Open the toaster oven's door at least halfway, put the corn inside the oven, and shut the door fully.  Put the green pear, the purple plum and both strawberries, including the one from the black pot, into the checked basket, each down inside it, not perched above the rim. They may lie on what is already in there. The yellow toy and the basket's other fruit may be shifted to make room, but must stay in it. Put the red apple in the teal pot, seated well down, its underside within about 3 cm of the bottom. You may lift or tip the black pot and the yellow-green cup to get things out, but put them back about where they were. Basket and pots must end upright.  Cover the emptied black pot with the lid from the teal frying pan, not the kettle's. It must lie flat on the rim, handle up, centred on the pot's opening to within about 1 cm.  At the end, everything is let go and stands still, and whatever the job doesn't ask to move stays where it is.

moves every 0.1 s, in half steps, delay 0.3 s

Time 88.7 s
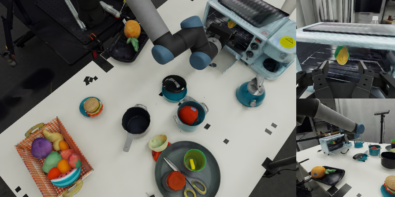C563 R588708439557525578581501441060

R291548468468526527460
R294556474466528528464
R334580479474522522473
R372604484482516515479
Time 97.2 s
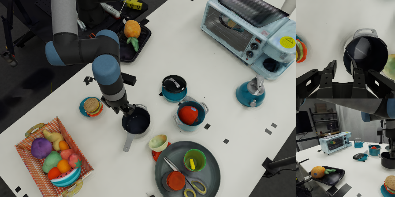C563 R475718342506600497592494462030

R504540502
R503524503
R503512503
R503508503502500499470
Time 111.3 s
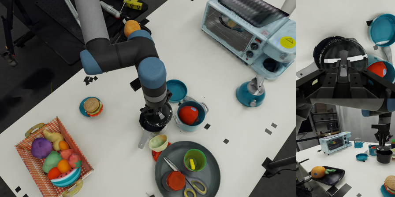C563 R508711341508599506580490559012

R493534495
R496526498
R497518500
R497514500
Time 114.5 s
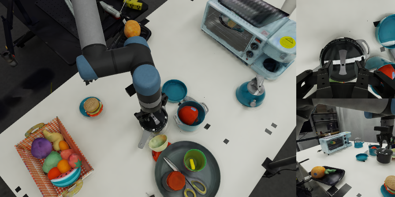C563 R505712339508599507580490559047

R499446498499500498510
R499466498
R499480498
R499486498
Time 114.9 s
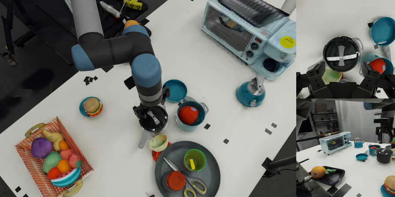C563 R505701339508599507580490559075

R497490497
R497492497
R497494497
R499498498
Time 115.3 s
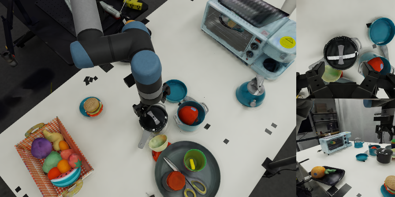C563 R505699339508599507580490559075

hold
hold
hold
hold
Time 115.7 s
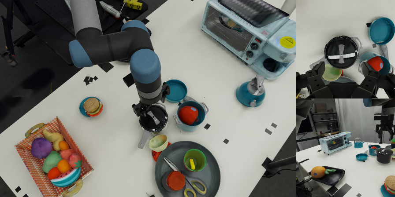C563 R505698339509599506580490559075

hold
hold
hold
hold
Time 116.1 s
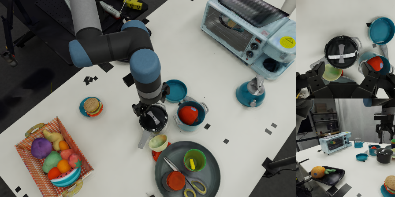C563 R505698339509599506580490559075

hold
hold
hold
hold
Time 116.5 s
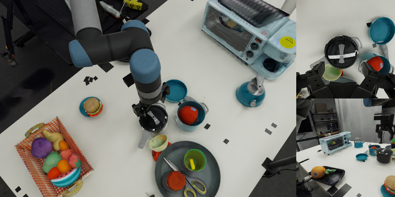C563 R505698339509599506580490559075

hold
hold
hold
hold
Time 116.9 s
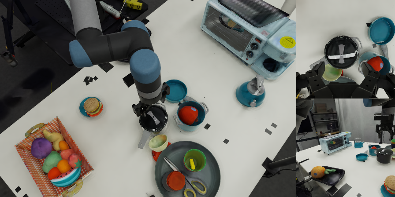C563 R505698339509599506580490559075

done
